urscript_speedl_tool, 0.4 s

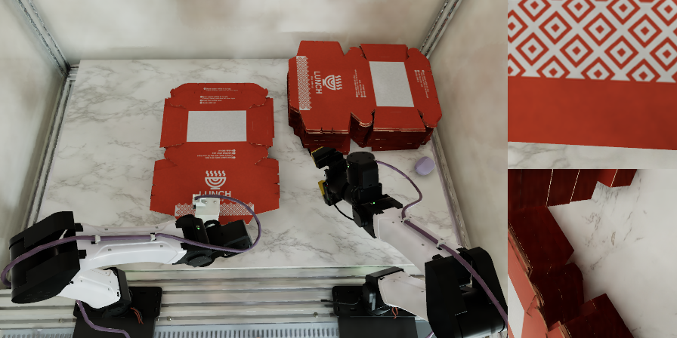R 182 867 449, -40 59 70, 30 81 -51, 80. L -98 901 298, -4 84 54, 100 3 3, 93. Camera 967, 1 89 46, 100 -2 0

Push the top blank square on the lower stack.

speedl(in_tool([0.066, -0.059, 0.048, -0.33, 0.53, 0.46]), a=5) # right
rq_move(11) # right
speedl(in_tool([0.026, 0.004, 0.009, 0.02, 0.03, 0.03]), a=5) # left
rq_move(0) # left
